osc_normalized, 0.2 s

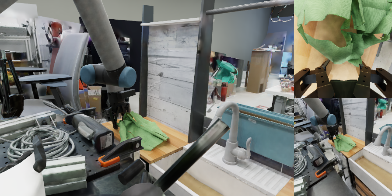R 534 324 128, 4 -13 -99, -94 -33 1, 49. Camera 138 -472 505, 55 79 -28, 82 -57 0

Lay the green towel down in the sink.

[0.002, 0.000, 0.017, 0.000, 0.000, 0.000, 0.65]
